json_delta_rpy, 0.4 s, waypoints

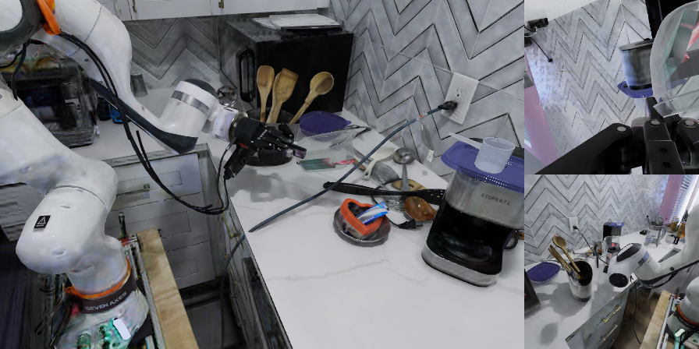R 475 -25 188, 53 -84 -10, 84 50 23, 6. Camera 107 -559 574, 37 73 -57, 89 -45 -1

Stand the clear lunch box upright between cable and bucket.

{"arm": {"position": {"x": 2.7, "y": 76.6, "z": -11.2}, "rotation": {"roll": -14.7, "pitch": 17.3, "yaw": 1.1}, "grip": 0.00}}
